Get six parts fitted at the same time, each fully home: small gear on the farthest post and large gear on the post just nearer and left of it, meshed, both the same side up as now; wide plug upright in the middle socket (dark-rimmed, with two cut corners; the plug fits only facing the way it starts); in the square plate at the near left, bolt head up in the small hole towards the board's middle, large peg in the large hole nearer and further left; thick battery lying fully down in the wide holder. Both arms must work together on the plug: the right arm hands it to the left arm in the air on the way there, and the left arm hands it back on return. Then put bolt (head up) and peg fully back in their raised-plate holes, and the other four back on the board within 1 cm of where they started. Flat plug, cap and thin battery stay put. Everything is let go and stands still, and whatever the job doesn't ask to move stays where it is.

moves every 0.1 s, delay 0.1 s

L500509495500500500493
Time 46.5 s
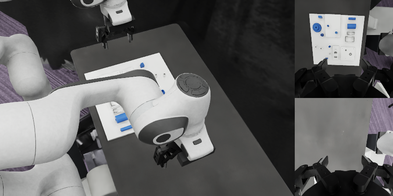C554 R520710349498600497409497458085e414622302 L471706463501600500408501461085e361623417

L500518489500500500493
L501534480500500500495
L500549472
L500562464
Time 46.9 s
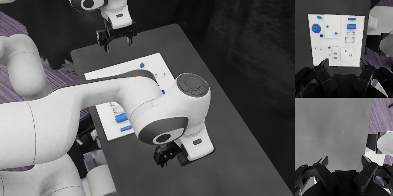C554 R520710349498600497409497458085e414622302 L472710461501600501408501462078e361623417

L499569460
L498571459
L498571459
L498571460
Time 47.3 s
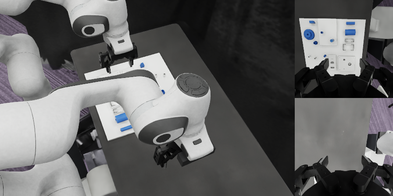C554 R520710349498600497409497458085e414622302 L472728450501600501407501463078e365621419

L499571460
L499569462
L498568463499498502500
L498563469499498502500
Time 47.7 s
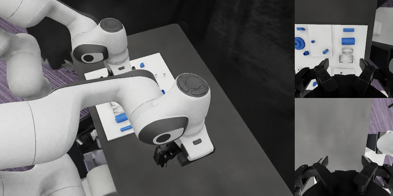C554 R520710349498600497409497458085e414622302 L472747439502600501407502463078e376617422

L499558474498498502500
L499549481498498502500
L499542487498498502500
L499529492499497502500
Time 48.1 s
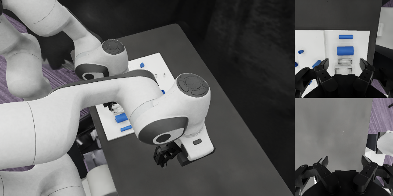C554 R520710349498600497409497458085e414622302 L472763432501600501407501463078e394615425

L500517495
L502509497
L503504499
L502502500
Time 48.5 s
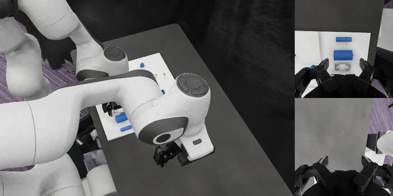C554 R520710349498600497409497458085e414622302 L471768430500600500408500462078e402615427

L501503501
L501503501
L500503501
hold
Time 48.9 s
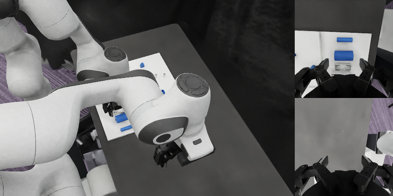C554 R520710349498600497409497458085e414622302 L472768430500600500408500461078e403615427

hold
hold
hold
hold
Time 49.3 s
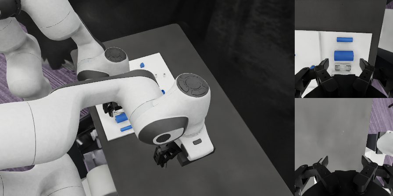C554 R520710349498600497409497458085e414622302 L472769430500600500408500461078e404615427

hold
L500503500
L501506500
L500510500
L500512500500499500500
L500513499
L500512499
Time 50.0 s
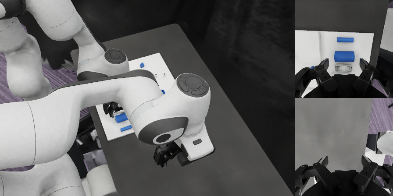C554 R520710349498600497409497458085e414622302 L472771430500600501408500461078e407616428

L500511499
L500510500
L501507500
L501505500
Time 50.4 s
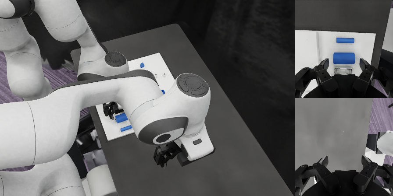C554 R520710349498600497409497458085e414622302 L472774430500600501408500460078e412617429

L501503500
hold
hold
hold
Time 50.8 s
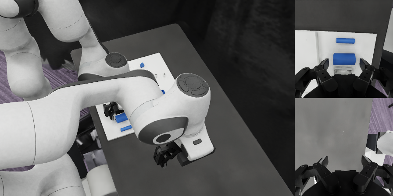C554 R520710349498600497409497458085e414622302 L472774430500600500408500460078e413617430

hold
L500500500499500500460
L500499500499500500460
L500500500499500500460
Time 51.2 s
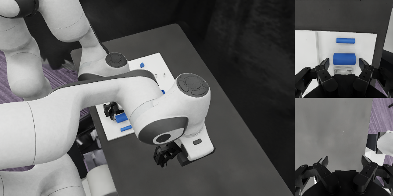C554 R520710349498600497409497458085e414622302 L472775430500600500408500460070e414617430

L500500500500500500460
L499500500500501500460
L499500500500501500460
L499495500500501500460
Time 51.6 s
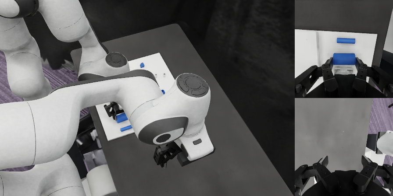C554 R520710349498600497409497458085e414622302 L472774430500600500409500459054e413617430

L499490500500501500460
L499483500
L499476500
L496467503
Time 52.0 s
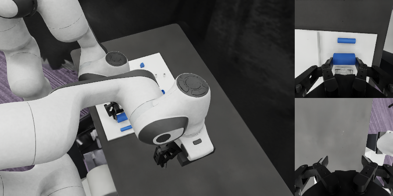C554 R520710349498600497409497458085e414622302 L473773430500600500409500459054e411617429

L494459507
L488463526501502500490
L482470543500503500490
L476482551
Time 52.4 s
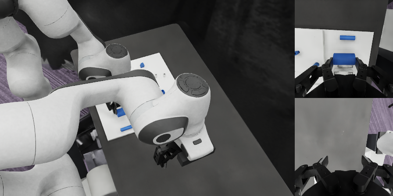C554 R520710349498600497409497458085e414622302 L473765434500600500408500460054e401615427

L472491553500503500490
L474499540501503501490
L479505528501503501490
L486508515501503501490
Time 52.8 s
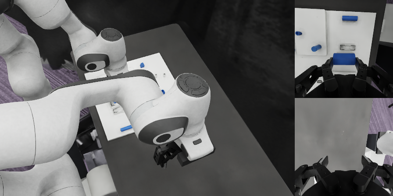C554 R520710349498600497409497458085e414622302 L468763448500600499408500461054e395615428

L491510507501503500490
L494511503
L495511502
L495508502
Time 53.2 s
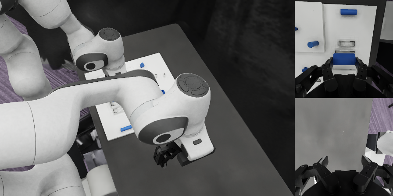C554 R520710349498600497409497458085e414622302 L466766450500600499408500461054e397615429

L495505502
L496502503
L496501503
L496500503
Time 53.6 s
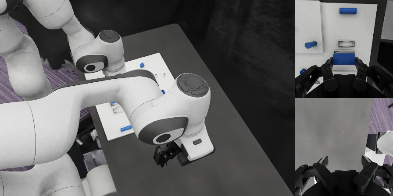C554 R520710349498600497409497458085e414622302 L466767450500600500407500462054e400615430

L497500502
L497499501
hold
hold
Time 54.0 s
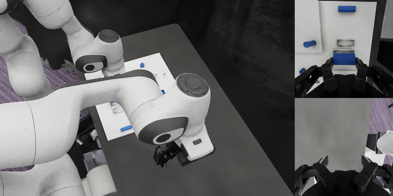C554 R520710349498600497409497458085e414622302 L465768451500600500407500463054e400615430

hold
hold
hold
hold
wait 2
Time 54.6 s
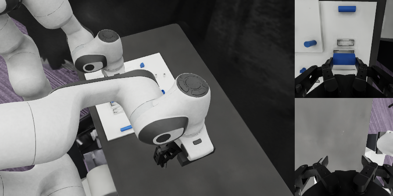C554 R520710349498600497409497458085e414622302 L465767451500600500407501463054e399615430

hold
hold
hold
hold
L500504500
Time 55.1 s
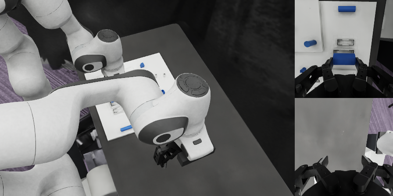C554 R520710349498600497409497458085e414622302 L465767451501600500407501463054e398615430

L501506500
L503509500
L504511501
L505512501
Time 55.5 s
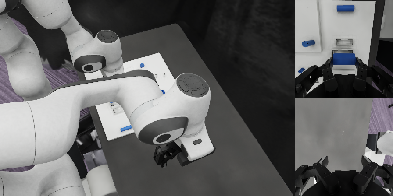C554 R520710349498600497409497458085e414622302 L464768451500600500407500463054e399615430

L506513502
L508511502
L510510503
L511509503
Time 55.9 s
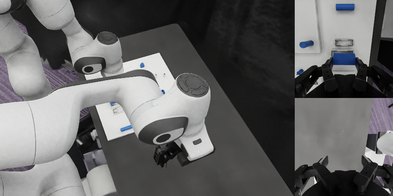C554 R520710349498600497409497458085e414622302 L464769451500600500407500464054e402615431

L513510504
L513511504
L512512504
L511514503
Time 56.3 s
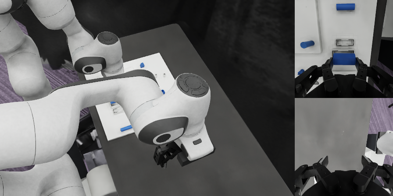C554 R520710349498600497409497458085e414622302 L465769451500600501406501465054e402615431

L510516503
L509516502
L509514500
L508512500
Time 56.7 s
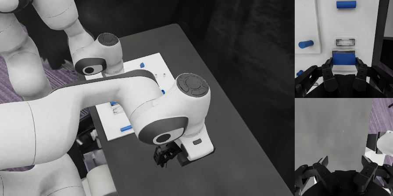C554 R520710349498600497409497458085e414622302 L465771451501600501406501465054e406615433

L506512500
L504512500499497501490
L503511500499497501490
L504510500499497501490
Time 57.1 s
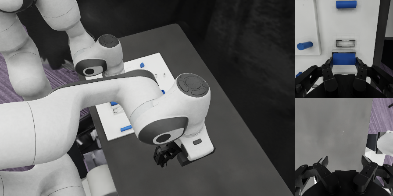C554 R520710349498600497409497458085e414622302 L465773451501600501406501466054e408616433

L504510500499497501490
L504510500499497501490
L504510500499497501490
L504510500499497501490
L504510500499497501490
L504510500499497501490
L504510500499497501490
L504505501499497501490
L505501501499497501490
L507499502499497501490
L509497503499497501490
L510497503499497501490
L510498503499497501490
L509500503499497501490
L508503502499497501490
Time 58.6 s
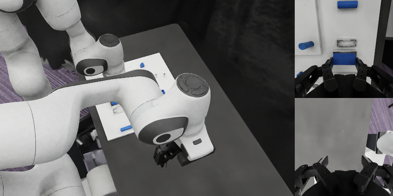C554 R520710349498600497409497458085e414622302 L466772451501600501406501465054e408616434

L508505502
L507507502
L506509501
L505511501
L503511500
L502511500
L502510500
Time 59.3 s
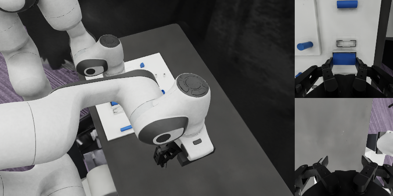C554 R520710349498600497409497458085e414622302 L466773451500600500406500465054e409616434

L503508500
L503507500
L503507500
L503507500
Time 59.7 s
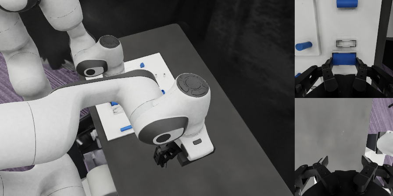C554 R520710349498600497409497458085e414622302 L466774451500600500406500465054e410616435

L503507500
L503506500
L503505501
L503505501
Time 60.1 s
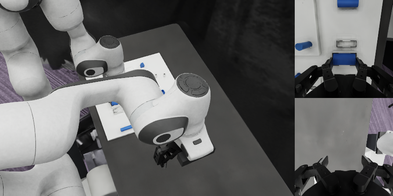C554 R520710349498600497409497458085e414622302 L466774451500600500407500464054e411616435

L503505501
L501502500500500500523
L500499500500500500523
L500498500500500500523
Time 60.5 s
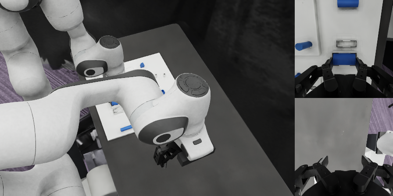C554 R520710349498600497409497458085e414622302 L466774451500600500407500464057e411616435

L500497500500500500517
L501493499500501500509
L501489499
L501483499
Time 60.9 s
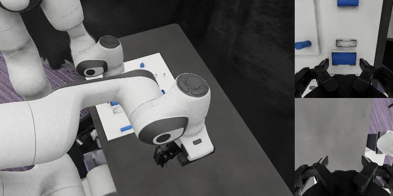C554 R520710349498600497409497458085e414622302 L465775451500600500407500464078e410616435

L501476499
L503464499500497500500
L506454498500494500500
L515456497501478501500
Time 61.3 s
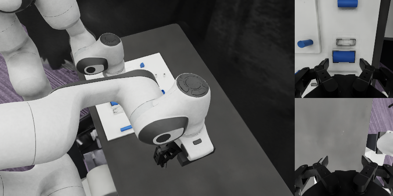C554 R520710349498600497409497458085e414622302 L465771452499600500407499463078e406616433

L523461495502464503500
L529473493502453505500
L533483493502448506500
L534491494502445507500
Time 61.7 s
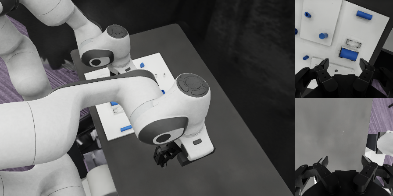C554 R520710349498600497409497458085e414622302 L471761452496600502426499433078e398615428

L535496494501444508500
L536499494501444509500
L537500495501445510500
L537502495501447509500
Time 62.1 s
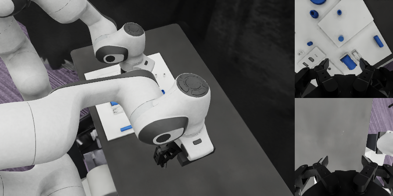C554 R520710349498600497409497458085e414622302 L480760452489599501475498403078e406616430

L536504494501450509500
L530510494500459508500
L524516493500468507500
L516519493500480505500
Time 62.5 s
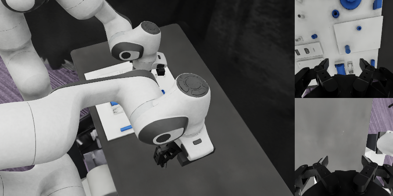C554 R520710349498600497409497458085e414622302 L488762452484599495524499403078e416618437

L510519494499489504500
L508516495499495502500
L508514497
L508512497
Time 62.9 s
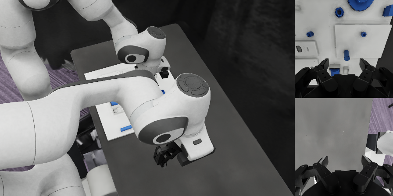C554 R520710349498600497409497458085e414622302 L490769451480598492536500407078e423621441

L508510497
L507508497
L508507497
L508503497
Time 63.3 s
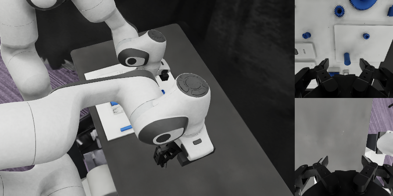C554 R520710349498600497409497458085e414622302 L490773451480598491537499407078e426622444

L508500497
L508498497
L507497497
L507496497
